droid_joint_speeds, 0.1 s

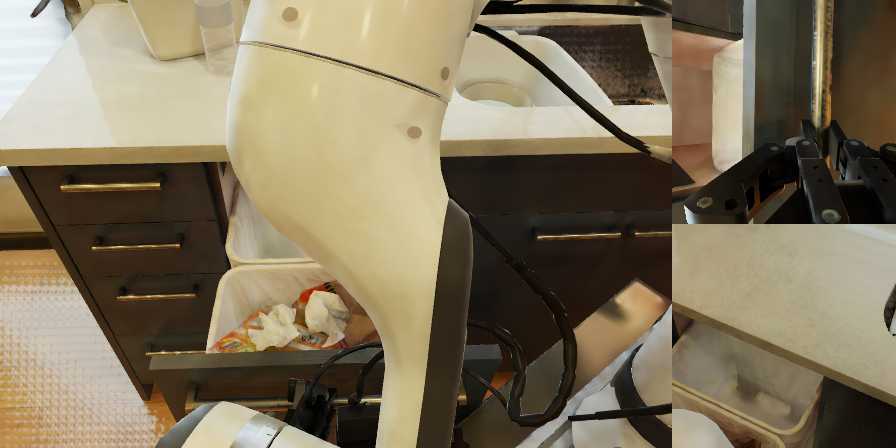R joints 25 37 50 -132 -62 89 72, 234 278 -79, 49 -67 -56, -50 31 -81, 16. Camera 5 423 479, 59 -41 -70, -57 -82 0

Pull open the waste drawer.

[-0.01, 0.02, 0.00, 0.01, -0.02, 0.00, 0.01, 1.00]
